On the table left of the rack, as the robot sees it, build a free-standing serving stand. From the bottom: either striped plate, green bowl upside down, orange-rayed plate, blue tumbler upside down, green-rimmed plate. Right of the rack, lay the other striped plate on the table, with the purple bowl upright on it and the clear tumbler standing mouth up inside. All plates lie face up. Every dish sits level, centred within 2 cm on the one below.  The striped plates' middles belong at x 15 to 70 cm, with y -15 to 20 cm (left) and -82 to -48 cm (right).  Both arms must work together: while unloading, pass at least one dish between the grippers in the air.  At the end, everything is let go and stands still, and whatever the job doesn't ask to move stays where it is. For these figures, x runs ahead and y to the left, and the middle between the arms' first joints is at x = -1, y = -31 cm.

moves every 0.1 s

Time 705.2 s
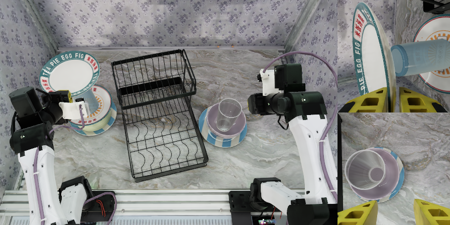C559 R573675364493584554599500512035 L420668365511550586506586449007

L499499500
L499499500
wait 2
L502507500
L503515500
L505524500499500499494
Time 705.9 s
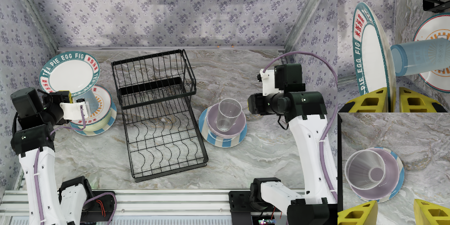C559 R573675364493584554599500512035 L420670365510550586505586449007

L505531499
L502528501498499498494
L500522501
L498511503
L499505503
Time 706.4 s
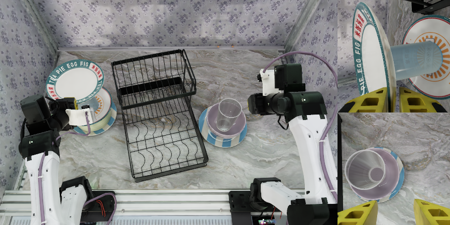C559 R573675364493584554599500512035 L422677365511552585505585447007

L500505502
L500506501
L500507501
L500507500
L500505500
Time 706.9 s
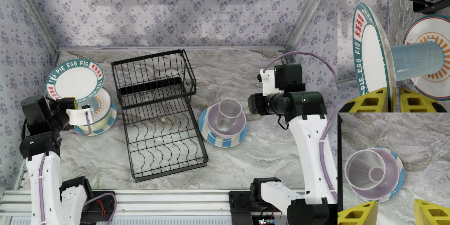C559 R573675364493584554599500512035 L421678365510551585506586448007

L500504500
L500503500
L500503499
L500503499
L500503499
L500503499
L500503499
L500503499
L500503499
L500503499
L500503499499500499530
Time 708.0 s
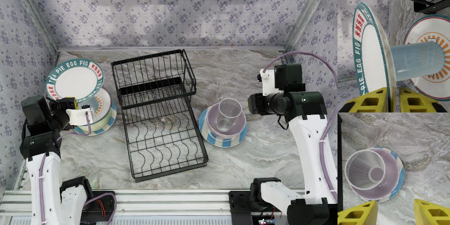C559 R573675364493584554599500512035 L421678365510550586506586449007

L500503499499500499530
L500506498497500499520
L501514496494500498500
L502514495493500497500
L502513495494500498500
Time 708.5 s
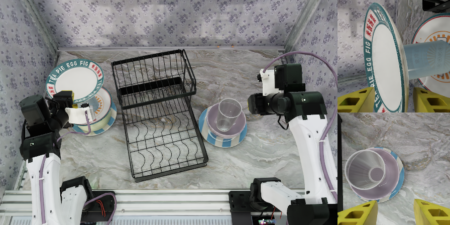C559 R573675364493584554599500512035 L421675367510546589504589454035

L502511485493501497500
L502507476493502497500
L501501467494501498500
L501491461496501499500
L501484459498498500500
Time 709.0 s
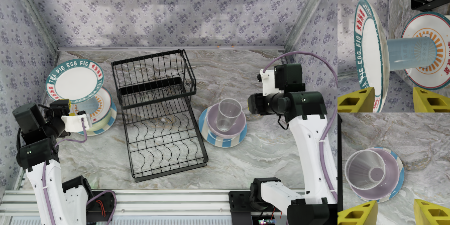C559 R573675364493584554599500512035 L419675357508549587508586450035

L501483460498495500500
L503489468498495499500
L503494475497496499500
L504498484497499499500
L505499490
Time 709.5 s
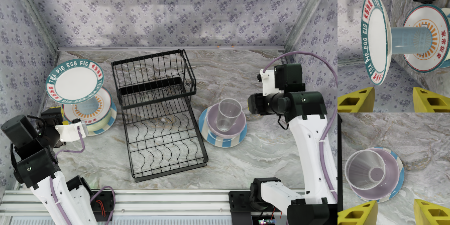C559 R573675364493584554599500512035 L418671348501549587512586451035

L505498494
L504497496
L503496496
L503495497
L502496497
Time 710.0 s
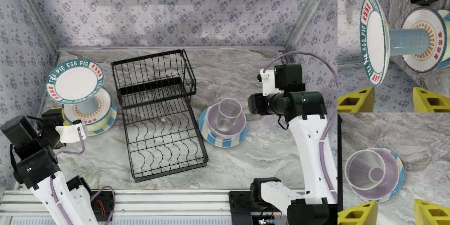C559 R573675364493584554599500512035 L419670347502550587511586450035

L502498498
hold
hold
hold
hold
